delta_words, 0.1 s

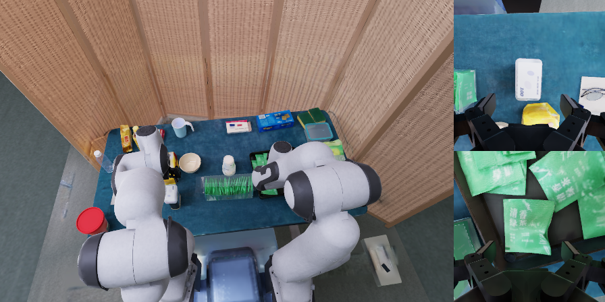R 203 1141 535, 1 100 -1, 99 -1 -16, 85. L -290 1004 484, 0 99 -12, -100 -1 -8, 85. Camera 1215, -2 84 54, 100 2 0

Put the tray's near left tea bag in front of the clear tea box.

R left 3 down 2 away 6 tipaway 1 L left 1 near 1 tipaway 0
